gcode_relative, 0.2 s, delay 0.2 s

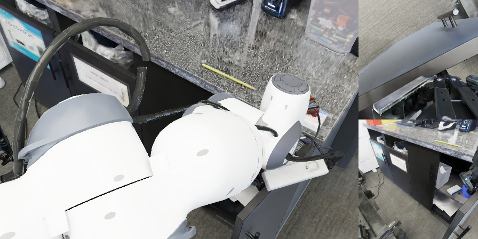R 620 -213 -58, -4 -3 -100, -85 53 2, 0. Camera 109 -378 822, 48 40 -78, 64 -77 0

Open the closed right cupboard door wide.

G91 G1 X-0.5 Y-4.8 Z-0.1 A-0.5 B0.0 C1.2 S0.4
